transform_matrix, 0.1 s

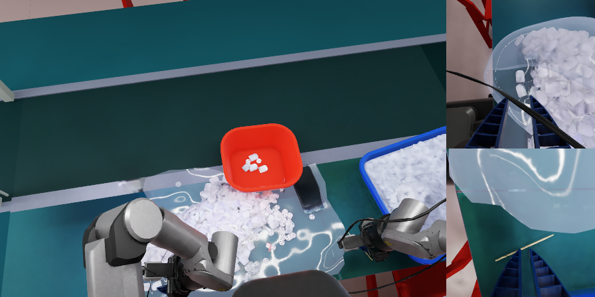R 214 -420 16, 0 1 -100, 100 1 0, 12. L 205 212 94, 1 64 -77, 99 -9 -7, 30. Camera 120 49 1102, 42 -7 -91, -17 -99 0
right matrix: -0.009 1.000 0.004 0.214 1.000 0.009 0.006 -0.420 0.006 0.004 -1.000 0.016; gripper: 0.012
left matrix: 0.112 0.994 0.007 0.205 0.763 -0.090 0.640 0.212 0.636 -0.066 -0.768 0.094; gripper: 0.030

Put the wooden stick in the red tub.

right matrix: 0.382 0.924 -0.002 0.214 0.924 -0.382 0.006 -0.421 0.005 -0.005 -1.000 0.016; gripper: 0.011
left matrix: 0.113 0.994 0.007 0.205 0.762 -0.091 0.641 0.213 0.637 -0.067 -0.768 0.094
